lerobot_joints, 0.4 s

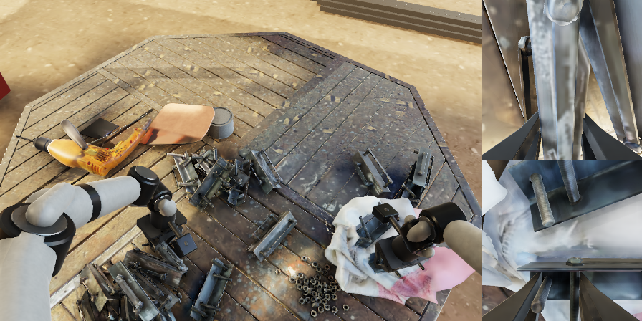R joints -41 72 -55 -94 67 51 -14, 380 -371 47, 13 18 -98, 29 -95 -13, 31. L joints -73 17 -101 -54 -4 -18 -65, 445 167 35, -20 22 -96, -62 73 29, 32. Camera 6 -22 879, 64 -2 -77, -3 -100 0
{"right_j1.pos": -41.1, "right_j2.pos": 72.1, "right_j3.pos": -55.0, "right_j4.pos": -93.7, "right_j5.pos": 67.0, "right_j6.pos": 50.9, "right_j7.pos": -14.4, "right_grip.pos": 35, "left_j1.pos": -73.2, "left_j2.pos": 17.4, "left_j3.pos": -100.8, "left_j4.pos": -54.0, "left_j5.pos": -3.8, "left_j6.pos": -17.7, "left_j7.pos": -65.0, "left_grip.pos": 36}

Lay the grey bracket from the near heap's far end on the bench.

{"right_j1.pos": -42.2, "right_j2.pos": 73.4, "right_j3.pos": -55.0, "right_j4.pos": -95.0, "right_j5.pos": 67.8, "right_j6.pos": 51.8, "right_j7.pos": -14.4, "right_grip.pos": 0, "left_j1.pos": -73.4, "left_j2.pos": 18.3, "left_j3.pos": -100.9, "left_j4.pos": -54.8, "left_j5.pos": -3.8, "left_j6.pos": -18.0, "left_j7.pos": -63.3, "left_grip.pos": 0}
